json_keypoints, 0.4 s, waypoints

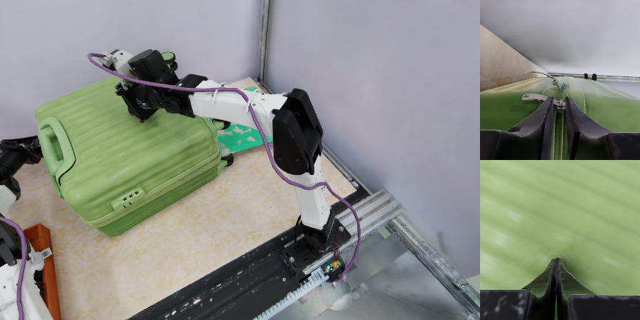R 495 2 270, 76 50 -41, 55 -84 0, 0. L 690 279 122, 78 -62 -6, 6 -2 100, 12. Camera -114 3 753, 52 -29 -80, -49 -87 0
{"right": {"points": [402.9, -57.7, 319.2, 489.2, 10.3, 270.0, 500.1, -6.4, 270.1]}, "left": {"points": [595.7, 352.9, 129.6, 690.5, 278.3, 138.3, 688.6, 278.8, 106.7]}}

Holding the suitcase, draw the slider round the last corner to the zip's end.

{"right": {"points": [402.0, -58.1, 309.4, 485.4, 9.3, 254.6, 496.5, -7.4, 254.6]}, "left": {"points": [609.2, 347.3, 123.4, 701.0, 269.2, 124.6, 698.6, 269.8, 100.5]}}
